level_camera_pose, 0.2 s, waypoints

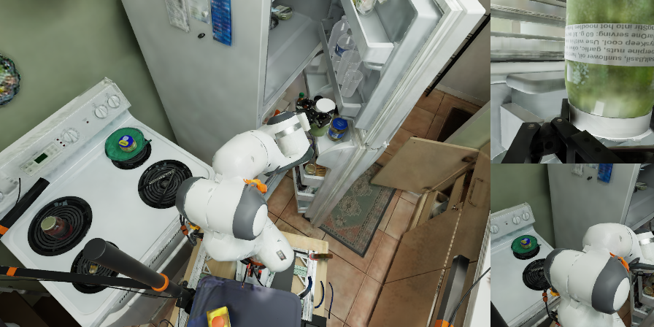R 320 788 733, 81 10 57, -58 5 81, 74. Camera 1138, 0 86 51, 100 0 0
R580697433581510557442505581074

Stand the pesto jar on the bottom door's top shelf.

R577706431582508556443504582034
